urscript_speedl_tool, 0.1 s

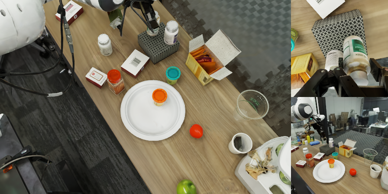R 26 687 559, 31 95 9, -28 0 96, 43. Camera 833, 0 93 38, 100 0 0

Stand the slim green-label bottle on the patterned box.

speedl(in_tool([0.016, 0.002, 0.037, 0.00, 0.00, 0.00]), a=5)
rq_move(246)
